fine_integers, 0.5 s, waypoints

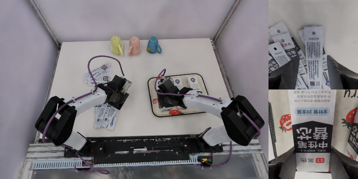R 235 -139 36, 44 8 -90, 13 -99 -3, 54. L 242 142 40, 30 -14 -94, -55 -83 -5, 50. Camera -115 39 907, 46 0 -89, -3 -100 -1
23483,-13853,3627,-29969,-1845,-6970,5437,24176,14238,4017,29149,-8942,5189,4953

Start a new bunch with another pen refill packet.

23509,-13861,3430,-30115,-1999,-7707,7256,24087,14303,3995,29172,-8953,5126,5016
